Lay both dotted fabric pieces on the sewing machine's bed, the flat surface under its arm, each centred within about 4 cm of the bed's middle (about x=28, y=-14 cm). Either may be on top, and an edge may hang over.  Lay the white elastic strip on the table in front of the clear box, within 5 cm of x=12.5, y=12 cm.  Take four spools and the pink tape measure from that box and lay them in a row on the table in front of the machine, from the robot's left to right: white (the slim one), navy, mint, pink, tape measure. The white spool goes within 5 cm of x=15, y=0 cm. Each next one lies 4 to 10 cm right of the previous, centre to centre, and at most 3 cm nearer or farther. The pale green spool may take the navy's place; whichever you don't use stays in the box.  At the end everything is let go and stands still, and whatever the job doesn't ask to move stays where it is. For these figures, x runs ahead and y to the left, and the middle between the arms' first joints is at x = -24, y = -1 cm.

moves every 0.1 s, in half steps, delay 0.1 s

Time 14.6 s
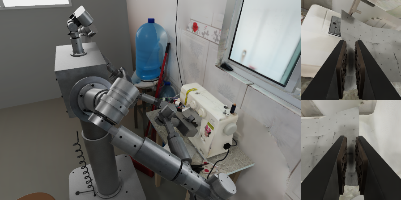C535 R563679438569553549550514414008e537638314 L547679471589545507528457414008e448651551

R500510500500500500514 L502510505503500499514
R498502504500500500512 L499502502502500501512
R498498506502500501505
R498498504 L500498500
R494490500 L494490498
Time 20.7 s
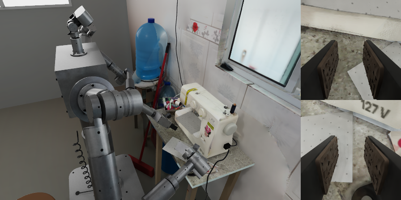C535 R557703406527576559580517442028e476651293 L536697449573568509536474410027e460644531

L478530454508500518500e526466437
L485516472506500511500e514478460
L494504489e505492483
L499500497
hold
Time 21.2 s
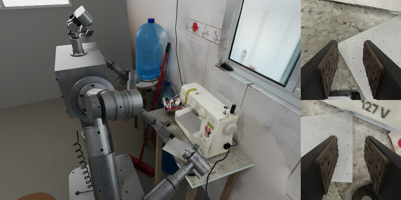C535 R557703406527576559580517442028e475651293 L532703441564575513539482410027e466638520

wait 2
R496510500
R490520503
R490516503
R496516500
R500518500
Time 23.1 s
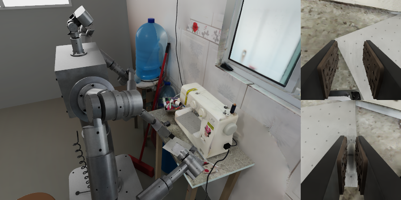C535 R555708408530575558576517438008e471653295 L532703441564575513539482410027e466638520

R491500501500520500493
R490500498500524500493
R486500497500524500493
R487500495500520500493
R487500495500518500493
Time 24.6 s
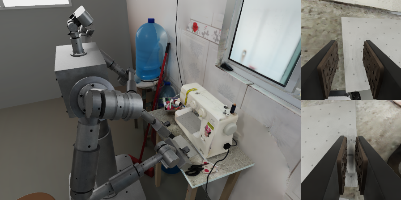C535 R549708405550575542547517413008e442656313 L532703441564575513539482410027e466638520

R494502498500506500493
R493500497502506501493
R493500495500508500493
R495500496500508500493
R494500498500506500493
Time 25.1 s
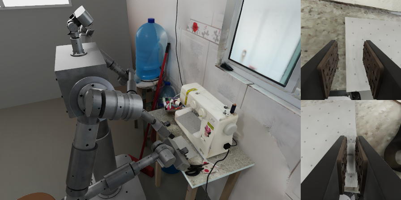C535 R547708404553575539542517411008e437655316 L532703441564575513539482410027e466638520

R494502498500506500493
R496500498
hold
hold
hold
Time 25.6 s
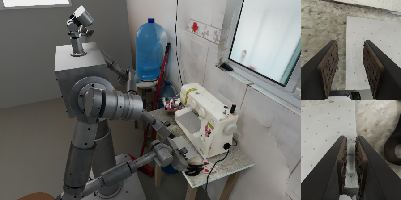C535 R546708404554575537539517409008e434654318 L532703441564575513539482410027e465638520

hold
L493508497
L485518494
L489512495
L496512498
L500516500
L500516500e507492499
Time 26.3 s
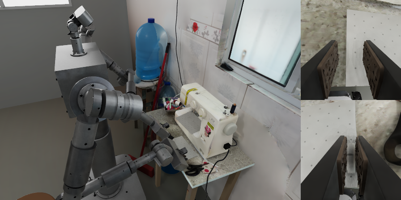C535 R546708404554575537539517409008e434654318 L531705440565575513538483409027e465639519

L500512500e509490499
L502504501500500500473
L500500500500500500473
L500500500500500500491
L500500500500500500492
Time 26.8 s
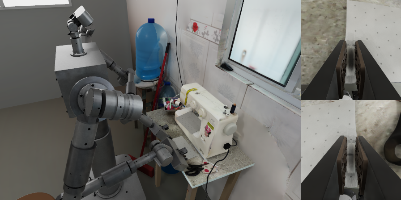C535 R546708404554575537539517409008e434654318 L530708439564575513538483409008e465638519

L500500500500500500492
L500500500500500500492
R494494500 L494492500493500497492
R486486498 L488484497487502495492
R482482501 L488482497486502492492
R481482503500502500493 L488484497484500491492
R483484506501502498493 L489484495482500491492
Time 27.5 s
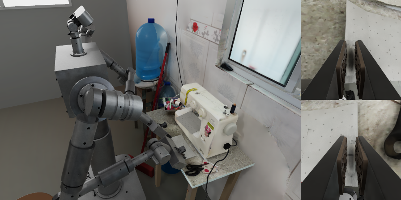C535 R544705404554575537538517409008e431652318 L528704439568573505537472411008e465639524

R482484508 L491486496482502491492
R482482508502500496493 L490486498485502490492
R484482508502502494493 L490486498487500488492
R488482508502502494493 L491482501490500492492
R490480509 L492480503494502493492
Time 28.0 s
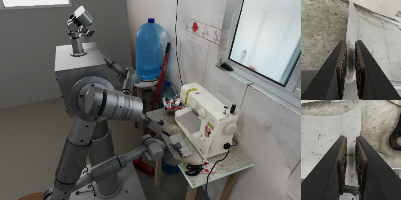C535 R539701406557573538538517409008e425649319 L525700437575566495532457416008e463642531

R493478508500500496493 L495478507497502492492
R494476509500500494493 L497478507
R494476509 L495478507500500496492
R495476507500500496493 L495476507500500494492
R497486503 L498486506
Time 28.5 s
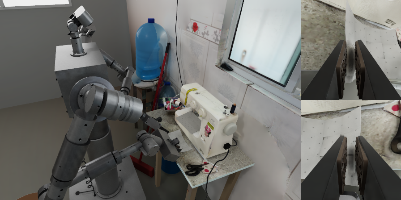C535 R538694408560570538538516409008e422647321 L524694439578562493529453417008e463642535

L499496502
hold
hold
R500490506 L498490506
R499478513499500497493 L497480512501498498492
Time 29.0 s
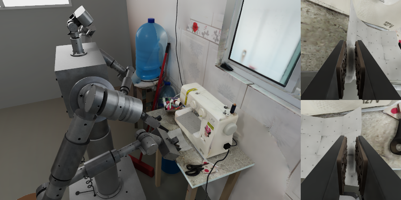C535 R537693408561570538538516409008e420646322 L524692440579561493529453417008e463641536

R497480512 L498482510
R497482512501498498493 L499482508
R497478514502498496493 L497478512501500498492
R498482510 L498482510
R498482510499500497493 L498482510502500496492
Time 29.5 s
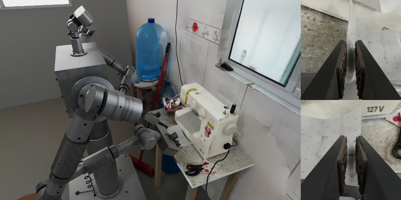C535 R536688412562568538539515409008e419646324 L522688442580560494529453417008e464641538

R498478514 L498478514
R499482513499500497493 L500484511
R500482511500498496493 L500482511501498498492
R498480514 L497478514502498496492
R499484513 L498484510
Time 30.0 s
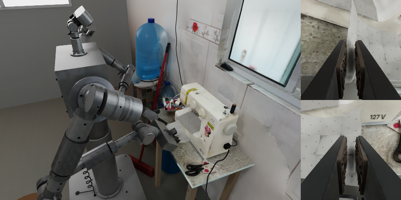C535 R536683414564567538540513409008e418646328 L522683445581558495529453417008e464640540

R501482513502500496493 L499484513501500498492
R502480516500498496493 L500480515503498497492
R500484515 L501484513
R502484516502498496493 L501486513502498496492
R505484519502498494493e514512502 L503484519
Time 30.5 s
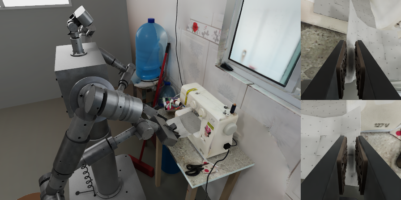C535 R536679418565565539541512410008e418647331 L522678449583556497529454416008e465639541

R504486517e517514500 L503486514502498496492
R505488519500496496493 L505490515502496496492
R508488523500496496493 L505490519502496496492
R508490518 L504490517
R510492519502496496493 L507492516502498496492
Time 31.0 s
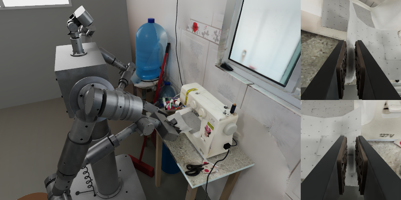C535 R538675423567562541544511411008e422650332 L523675453584554500529454416008e465638543

R513492521502496496493e529520499 L508494518502496494492
R510494517502498496493 L507496516
R513494516500498496493 L510496513501498498492
R518496518500496496493 L515496517501496498492
R515496517e527518502 L514496514
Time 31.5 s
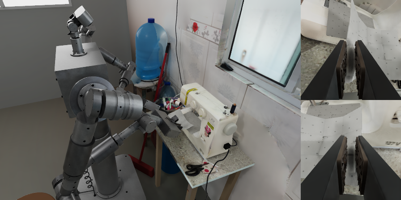C535 R541673428567560543547510412008e426654334 L525674457586551503530454416008e465638546

R516498513 L514496512501498498492
R520498515501498498493 L520498515
R516498513 L517498511503498499492
R519498512 L517500511
R523498514501498498493e537520504 L521500511
